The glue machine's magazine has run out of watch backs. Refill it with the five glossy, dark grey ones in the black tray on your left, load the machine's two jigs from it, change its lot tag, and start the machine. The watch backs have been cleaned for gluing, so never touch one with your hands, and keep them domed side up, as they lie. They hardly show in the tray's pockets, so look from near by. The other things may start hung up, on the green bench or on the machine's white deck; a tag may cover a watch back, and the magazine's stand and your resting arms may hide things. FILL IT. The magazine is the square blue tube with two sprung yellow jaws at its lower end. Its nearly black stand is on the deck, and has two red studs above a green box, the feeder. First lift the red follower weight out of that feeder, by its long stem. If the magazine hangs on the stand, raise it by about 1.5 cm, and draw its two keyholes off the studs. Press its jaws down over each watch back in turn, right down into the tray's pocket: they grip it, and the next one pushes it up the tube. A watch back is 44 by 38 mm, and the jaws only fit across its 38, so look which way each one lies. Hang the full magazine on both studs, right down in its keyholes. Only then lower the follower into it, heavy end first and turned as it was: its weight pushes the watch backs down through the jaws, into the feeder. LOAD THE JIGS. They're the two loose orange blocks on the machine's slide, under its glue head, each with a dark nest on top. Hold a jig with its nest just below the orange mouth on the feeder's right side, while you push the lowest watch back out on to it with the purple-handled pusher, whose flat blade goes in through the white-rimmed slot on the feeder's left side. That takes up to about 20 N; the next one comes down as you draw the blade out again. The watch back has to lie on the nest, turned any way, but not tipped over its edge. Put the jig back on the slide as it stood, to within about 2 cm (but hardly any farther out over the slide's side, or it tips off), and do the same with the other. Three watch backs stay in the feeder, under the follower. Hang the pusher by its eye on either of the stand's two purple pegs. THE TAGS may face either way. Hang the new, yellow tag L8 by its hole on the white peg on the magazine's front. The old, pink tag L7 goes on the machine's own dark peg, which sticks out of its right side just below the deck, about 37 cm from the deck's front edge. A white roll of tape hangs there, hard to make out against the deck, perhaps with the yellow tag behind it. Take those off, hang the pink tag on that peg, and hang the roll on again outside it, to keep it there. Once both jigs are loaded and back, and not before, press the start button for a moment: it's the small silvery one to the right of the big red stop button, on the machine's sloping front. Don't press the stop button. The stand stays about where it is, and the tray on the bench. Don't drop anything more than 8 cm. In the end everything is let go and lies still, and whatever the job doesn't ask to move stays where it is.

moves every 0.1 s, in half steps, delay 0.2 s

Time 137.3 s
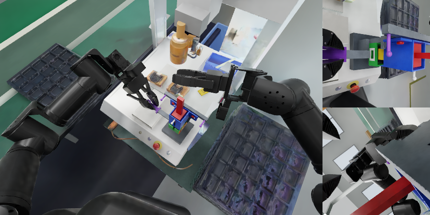C564 R511613337405515529468440426059e599599246 L495654327560564453439500421015e407622285

R468636582519504454500e440494560
R470646585525500443500e429490566
R479638581532496438500e424486562
R488608570533492442500e428484551
